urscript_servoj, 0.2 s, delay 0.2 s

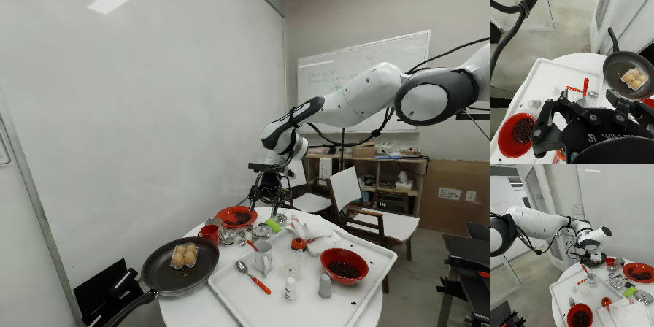R joints -8 59 -9 -65 49 107 57, 741 -34 260, 3 63 -78, 100 -4 0, 88. Camera 402 563 636, 53 -81 -25, -84 -53 -7
servoj([-0.1412, 1.0376, -0.1646, -1.1263, 0.8506, 1.8704, 0.9951])
rq_move(0)

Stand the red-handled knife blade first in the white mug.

servoj([-0.1278, 1.0027, -0.1785, -1.1789, 0.8542, 1.8847, 0.9855])
rq_move(1)
